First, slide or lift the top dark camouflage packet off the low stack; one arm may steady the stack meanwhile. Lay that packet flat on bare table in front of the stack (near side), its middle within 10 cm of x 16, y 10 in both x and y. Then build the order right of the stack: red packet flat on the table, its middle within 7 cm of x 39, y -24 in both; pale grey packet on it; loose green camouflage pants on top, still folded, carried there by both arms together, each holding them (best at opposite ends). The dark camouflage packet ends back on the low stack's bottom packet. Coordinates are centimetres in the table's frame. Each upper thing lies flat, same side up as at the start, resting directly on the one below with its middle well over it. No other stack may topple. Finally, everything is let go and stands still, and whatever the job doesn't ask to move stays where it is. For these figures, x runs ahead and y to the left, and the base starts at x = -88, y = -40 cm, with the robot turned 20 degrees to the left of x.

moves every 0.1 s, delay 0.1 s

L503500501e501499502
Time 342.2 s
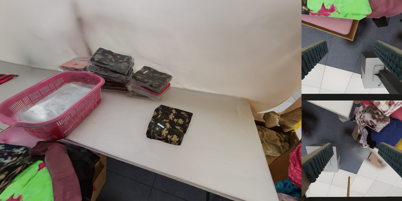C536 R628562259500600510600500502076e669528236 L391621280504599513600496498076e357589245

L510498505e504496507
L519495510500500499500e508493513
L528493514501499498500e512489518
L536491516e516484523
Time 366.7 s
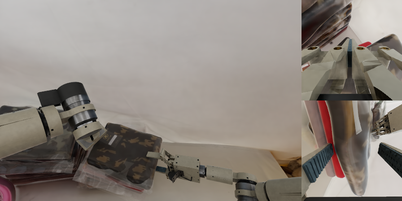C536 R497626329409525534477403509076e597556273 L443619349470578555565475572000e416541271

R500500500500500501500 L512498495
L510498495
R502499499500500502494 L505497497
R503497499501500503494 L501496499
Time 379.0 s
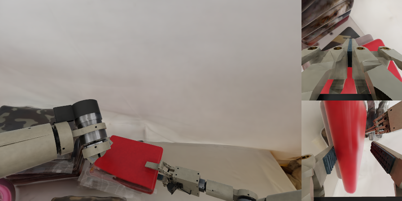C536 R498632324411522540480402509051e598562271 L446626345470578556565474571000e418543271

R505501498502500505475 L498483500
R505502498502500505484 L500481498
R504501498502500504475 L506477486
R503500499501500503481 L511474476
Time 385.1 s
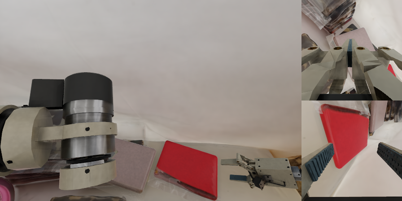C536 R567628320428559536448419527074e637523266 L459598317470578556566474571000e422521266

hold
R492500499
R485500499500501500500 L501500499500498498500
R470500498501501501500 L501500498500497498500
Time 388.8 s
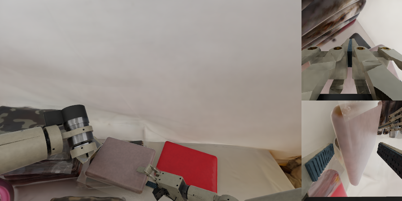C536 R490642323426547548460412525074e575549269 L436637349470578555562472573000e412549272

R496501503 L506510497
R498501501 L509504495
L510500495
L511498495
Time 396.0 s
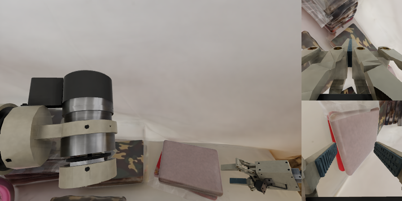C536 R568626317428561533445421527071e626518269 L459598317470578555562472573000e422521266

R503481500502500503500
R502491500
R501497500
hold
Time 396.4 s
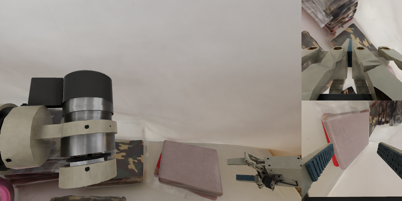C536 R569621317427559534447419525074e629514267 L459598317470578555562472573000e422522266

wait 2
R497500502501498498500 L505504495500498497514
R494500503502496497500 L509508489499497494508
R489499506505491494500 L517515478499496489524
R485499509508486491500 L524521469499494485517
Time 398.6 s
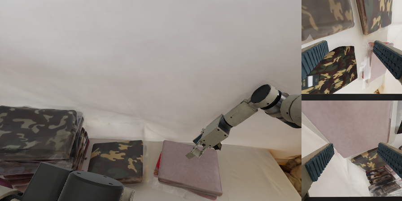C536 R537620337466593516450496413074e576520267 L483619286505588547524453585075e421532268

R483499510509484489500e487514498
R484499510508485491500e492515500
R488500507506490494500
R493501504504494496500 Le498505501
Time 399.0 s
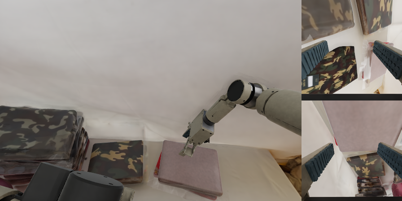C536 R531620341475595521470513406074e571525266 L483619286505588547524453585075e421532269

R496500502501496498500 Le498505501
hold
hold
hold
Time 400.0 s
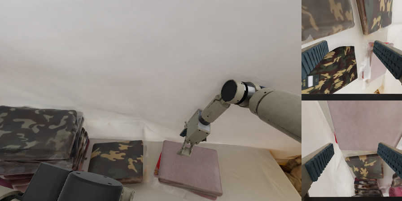C536 R530620341476595521473514405074e569528266 L483619286505588547524453585075e421533268

B485490505
B484489506
B484488506
B484488506
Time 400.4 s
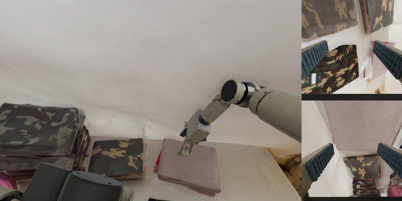C536 R530620341476595521473514405074e569528266 L483619286505588547524453585075e421533269

B484488506
B484487506
B484487507
B484487507
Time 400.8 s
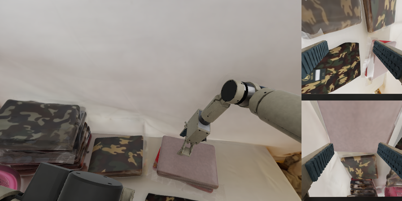C536 R530620341476595521473514405074e569528266 L483619286505588547524453585075e421533269

B484487507
B484488506
B484488506
B484488506
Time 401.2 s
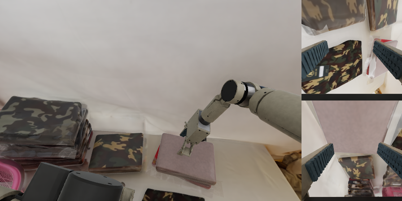C536 R530620341476595521473514405074e569528266 L483619286505588547524453585075e421533269

B484488506
B483487507
B483487507
B483487507
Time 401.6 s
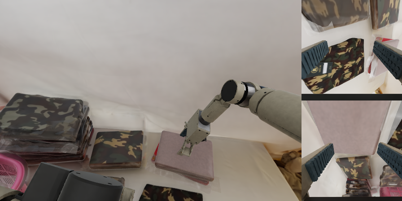C536 R530620341476595521473514405074e569528266 L483619286505588547524453585075e421533269

B484487506
B484488506
B484488506
B484488506
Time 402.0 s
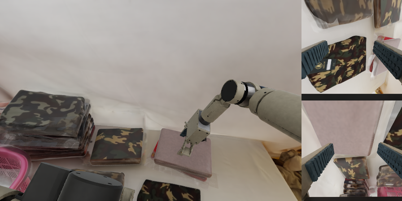C536 R530620341476595521473514405074e569528266 L483619286505588547524453585075e421533269

B484488507
B484487507
B484487507
B484487507
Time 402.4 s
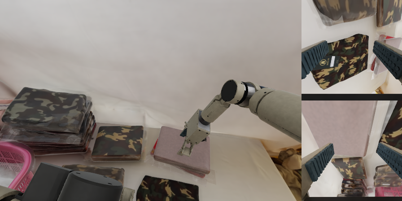C536 R530620341476595521473514405074e569528266 L483619286505588547524453585075e421533269

B483488506
B483488506
B483488506
B484488506
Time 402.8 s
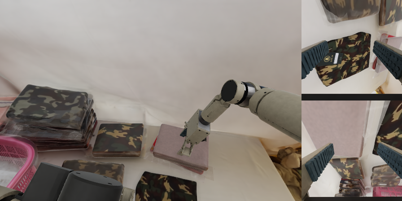C536 R530620341476595521473514405074e569528266 L483619286505588547524453585075e421533269

B484487506
B484487506
B484487507
B484488507
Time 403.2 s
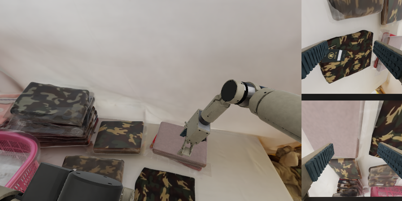C536 R530620341476595521473514405074e569528266 L483619286505588547524453585075e421533269

B484488507
B484488506
B484488506
B483487506
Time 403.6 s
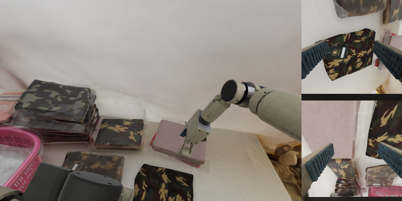C536 R530620341476595521473514405074e569528266 L483619286505588547524453585075e421533269

B483487506
B483487507
B483487507
B484488507
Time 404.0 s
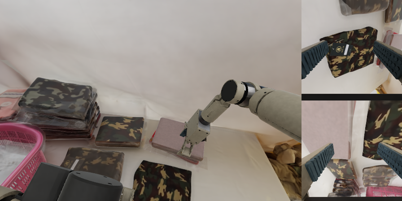C536 R530620341476595521473514405074e569528266 L483619286505588547524453585075e421533269

B484488507
B484488506
B484488506
B484488506
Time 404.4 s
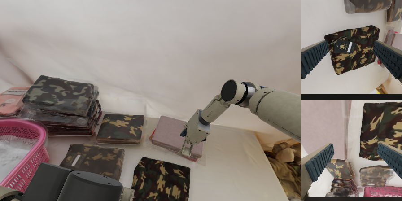C536 R530620341476595521473514405074e569528266 L483619286505588547524453585075e421533269

B484488506
B483487507
B487490505
B491493503
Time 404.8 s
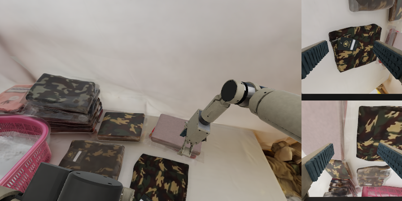C536 R530620341476595521473514405074e569528267 L483619286505588547524453585075e421533269

B495496502
hold
hold
hold
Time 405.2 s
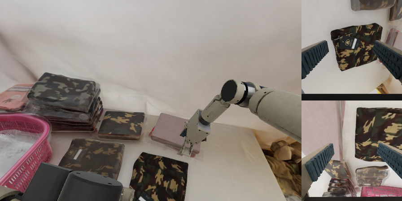C536 R530620341476595521473514405074e569528266 L483619286505588547524453585075e421534269

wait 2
R500505500 L499505500
R500510500 L499511500
R499520500501500500489 L498522499500500500489
R499528500501500500489 L498531498500501501489
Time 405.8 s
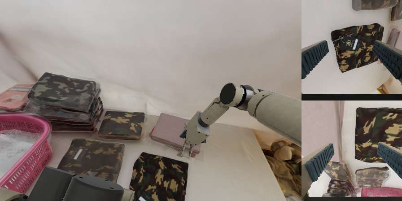C536 R530625342476595522473515405073e570531267 L483624286505588547524453585073e422537269

R499533499500500500481 L498535498500501501482
R499534500501500500488e507523505 L497536498500500500488
R499531499501500500486e508521505 L497532498500500501487
R498526499500500501492 L498527498499500501492
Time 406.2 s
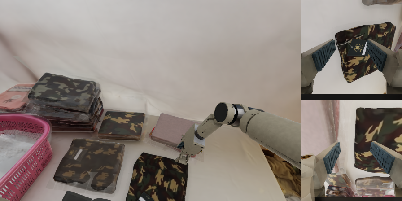C536 R529639342476594523473516405053e571539268 L482639285505588548525453584053e423545269

R499520499499500501493 L499521499499500500493e499520499
R500515499 L499515499e498518499
R500510500500500500492 L500511498500500500492
R500508499500500500493 L500509499500500500493
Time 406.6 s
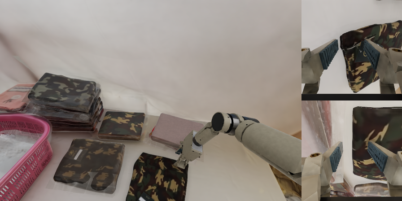C536 R529645342475594522473515405044e572545269 L482646285505588547526453585044e423551268

R500504499500500500486 L500505499500500500487
R500501500500500500489 L500502499500500500490
R500500500500500500484 L500501499500500500485
R501500500500500500489 L500501500500500500490
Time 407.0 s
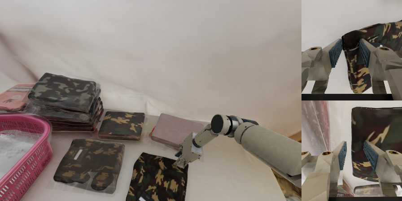C536 R529646342475594522473515405028e572546269 L482647285505588547526453585028e423553268

R501500500500500500484 L500501500500500500484e497509500
R500500500500499500489 L500501499500500500489e497510500
R500499499500499500488e506499502 L500502498499500500489
R501500499500500500493e506497502 L499501500500500500494
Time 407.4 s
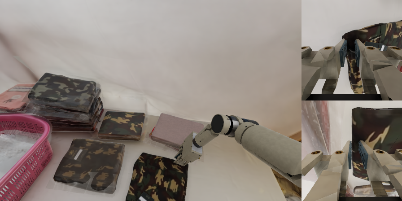C536 R529646341475594522474516405010e572546269 L482647284505588547526454585011e423554268

R500500500500501500490 L500501500500500500490
R500500500500500500491 L500501499500499500490
R500499500500500500492 L500501499500500500491
hold
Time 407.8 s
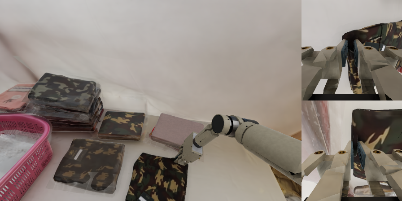C536 R529646341475594522473515405009e573546269 L482648284505588547525453585010e423554268

hold
hold
hold
hold
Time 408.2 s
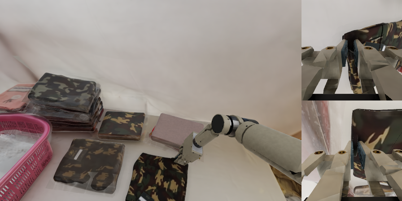C536 R529646341475594522473515405009e573545269 L482648284505588547526453585010e423555268

hold
hold
R500495500 L500495500
R500490500 L500490500
R500480500 L500480500
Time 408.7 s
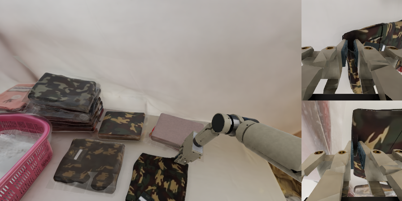C536 R529644341475594522472515405009e573542269 L482646284505588547526454585010e422553268

R500472500 L500471500
R500467502 L500468500
R500466502 L500467500
R503466500 L500466502500501500491
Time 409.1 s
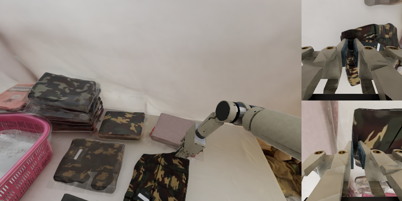C536 R529631341475594522472515405009e573532268 L481632284505588547526454585010e421546269

R506467499500502500492 L500467505500503500491
R511468498500506500492 L499469509501506500491e485487505
R516469496501509500492 L498470513501509500491e481488505
R518470494501510500492e510462490 L498472514500510500491
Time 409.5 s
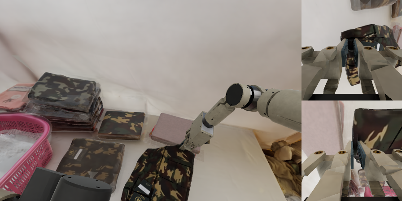C536 R534618340477594524464515408009e575518265 L481619287509588546534454582010e415539271

R518471494500511500492e510467489 L498473515500510500491
R519474493500512500492 L499475518500512500491
R521477491500513499492 L500477520500513500491
R522480489500514500492 L500481522500513499491
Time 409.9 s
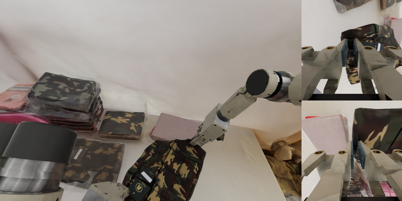C536 R543607336483595527447515416009e577504259 L481608294517588543549454574010e406535273

R521483490501514500492 L501484523500514499491
R519488489501514500492 L501489523500514500491
R519493488500514500492 L502493523501514500491
R517496489500513500492 L503497522500513500491
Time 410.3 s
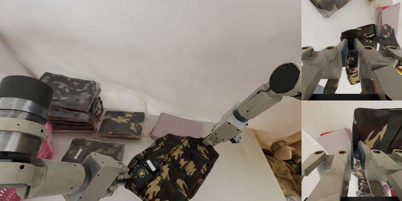C536 R552602331489594531430515430009e576495253 L482603304527588539564453561010e398535273

R515498489500512499492 L504500521500511500491
R511499492500509500492 L503500515500508500491
R507499496500506500492e505495497 L501500509500505500491
R503500498e506497500 L500500505
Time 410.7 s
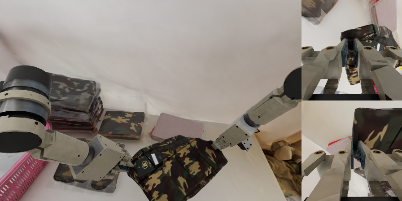C536 R557601328494594532420515442009e575491249 L484603311532588535572453551010e395538274

hold
hold
hold
hold
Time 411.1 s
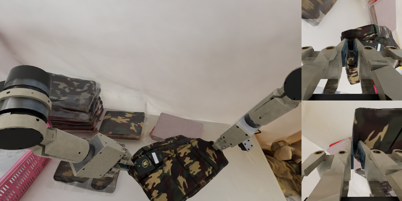C536 R557601328494595532420515442009e576491250 L484603311532588535572453551010e395538274

B504501497
B508503495
B512506493
B515508493
B517510493
B517511492
B517511492
